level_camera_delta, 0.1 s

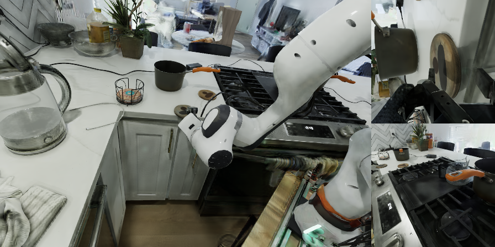R 76 470 629, -21 31 93, 7 95 -30, 54. Camera 472, 9 62 78, 99 -15 0

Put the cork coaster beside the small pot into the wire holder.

R500497500500500500488
